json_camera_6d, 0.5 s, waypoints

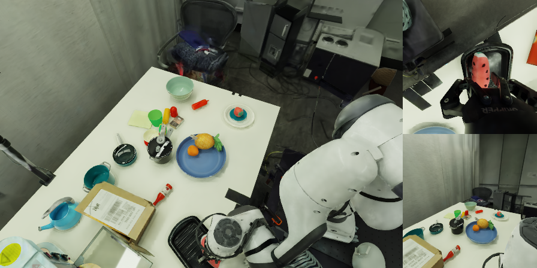R 38 453 795, -8 61 79, -82 41 -40, 60. Camera 955, 0 -56 -83
{"arm": {"position": [0.038, 0.453, 0.795], "rotation": [0.565, 0.682, -0.465, -0.821, 0.407, -0.400], "gripper": 0.060}}

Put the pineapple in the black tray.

{"arm": {"position": [0.036, 0.398, 0.749], "rotation": [0.562, 0.685, -0.464, -0.823, 0.402, -0.403], "gripper": 0.088}}
